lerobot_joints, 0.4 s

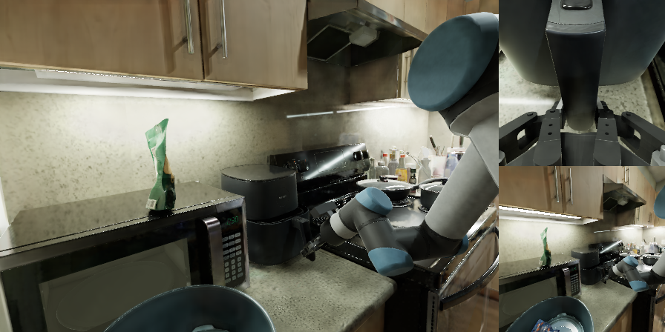R joints -208 -57 120 -193 -68 -23, 662 -102 61, 70 4 -71, 5 -100 0, 30. Camera 171 466 450, 81 -57 -14, -58 -81 -5
{"j1.pos": -208.4, "j2.pos": -56.9, "j3.pos": 120.4, "j4.pos": -193.3, "j5.pos": -68.4, "j6.pos": -23.4, "grip.pos": 36}

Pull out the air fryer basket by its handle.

{"j1.pos": -210.9, "j2.pos": -59.9, "j3.pos": 126.3, "j4.pos": -196.0, "j5.pos": -66.8, "j6.pos": -25.4, "grip.pos": 0}
